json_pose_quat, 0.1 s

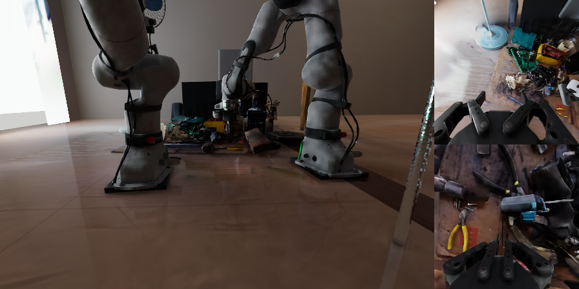R 359 -39 21, 0 0 -100, 100 -2 0, 15. L 351 391 399, 51 0 -86, 1 -100 0, 90. Camera -664 160 245, 97 -12 -23, -12 -99 0
{"right": {"position": [0.359, -0.039, 0.021], "rotation": [0.000, -0.714, -0.700, 0.002], "gripper": 0.015}, "left": {"position": [0.351, 0.391, 0.399], "rotation": [0.001, 0.965, 0.005, 0.262], "gripper": 0.090}}

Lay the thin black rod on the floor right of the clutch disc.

{"right": {"position": [0.357, -0.041, 0.016], "rotation": [0.000, -0.715, -0.699, 0.002]}}
